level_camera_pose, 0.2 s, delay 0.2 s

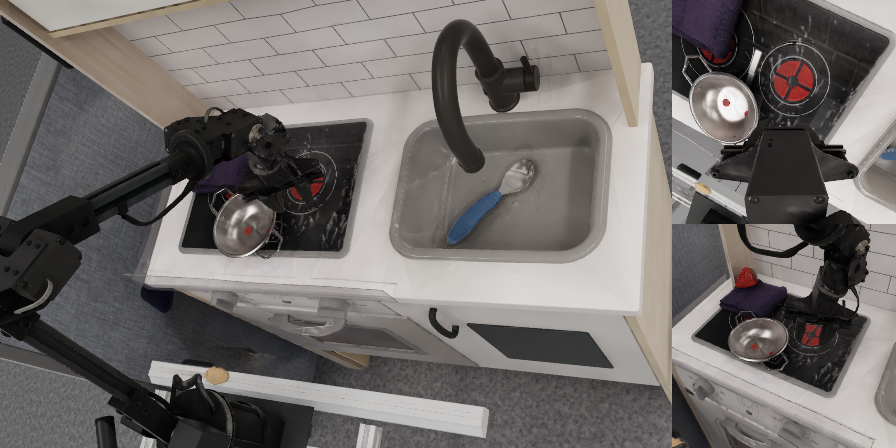R -407 642 391, -22 98 2, 95 21 21, 31. Camera 764, -43 80 42, 88 47 0
R398660348478598502595521521031

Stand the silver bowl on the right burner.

R392660349474597499591525534030
